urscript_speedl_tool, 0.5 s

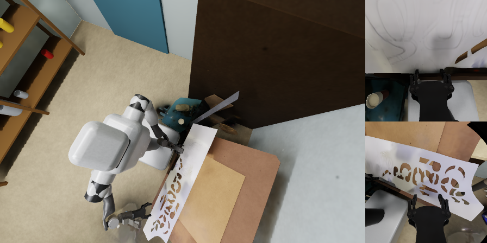R -253 1141 -488, 80 60 0, -2 2 -100, 72. L -19 1330 -40, 59 77 -25, -42 3 -91, 71. Camera 1492, 0 99 17, 100 0 0

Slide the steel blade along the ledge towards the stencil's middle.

speedl(in_tool([0.000, 0.000, 0.000, 0.00, 0.00, 0.00]), a=5) # right
rq_move(0) # right
speedl(in_tool([0.000, 0.015, -0.001, 0.00, 0.00, 0.00]), a=5) # left
rq_move(0) # left
